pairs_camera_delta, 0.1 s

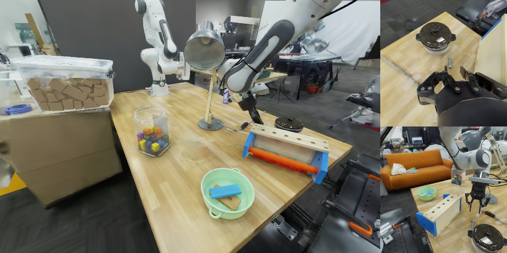R 350 -6 740, 60 77 23, -25 45 -86, 46. Camera 437, -2 -87 -49

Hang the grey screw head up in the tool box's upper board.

position x=-1 y=+2 z=+5 rotation rx=+0.8 ry=+0.4 rz=-0.8 grip=+1
